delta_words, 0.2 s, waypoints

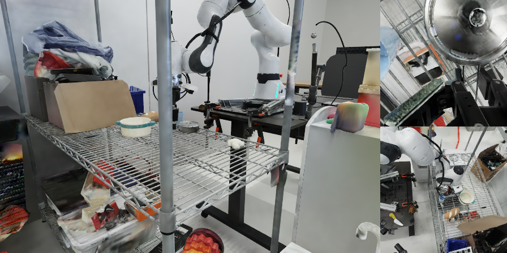R -74 265 1013, 2 100 -7, 22 -7 -97, 20. Camera 293, 0 25 97, 100 0 0

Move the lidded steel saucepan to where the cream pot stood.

R left 3 down 1 near 2 tipaway 0 close 20
